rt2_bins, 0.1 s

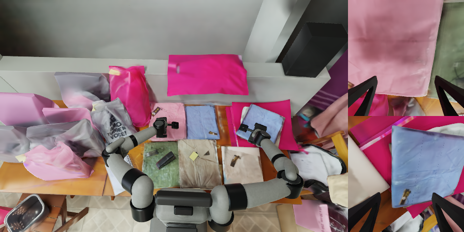R 460 -449 152, 39 -18 -90, 82 -37 43, 79. L 491 140 94, 13 1 -99, -99 -8 -13, 89. Camera -100 22 1246, 52 3 -85, 5 -100 -1

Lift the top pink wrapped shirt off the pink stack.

0 128 128 128 128 128 128 27 128 130 122 128 127 128 1
